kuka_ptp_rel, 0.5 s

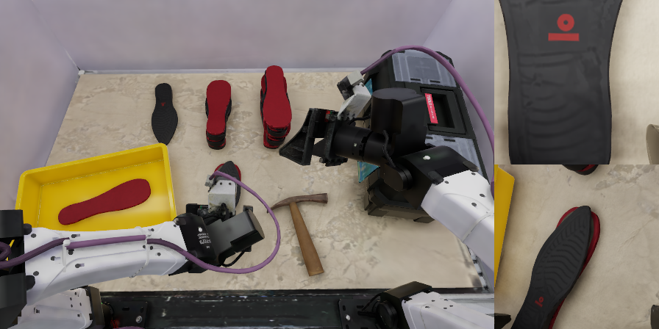R joints 17 70 51 -15 -27 22, 307 -120 210, 58 65 -50, 37 -75 -55, 90. L joints -67 93 47 -26 -34 -58, 183 51 32, 60 -2 -80, -4 -100 0, 89. Camera 0 -7 694, 49 -1 -87, -1 -100 0

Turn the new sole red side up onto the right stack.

R: PTP_REL {A1 -0.96, A2 0.29, A3 -0.02, A4 1.76, A5 -1.99, A6 0.98}
R: GRIP(90.4)
L: GRIP(90.1)
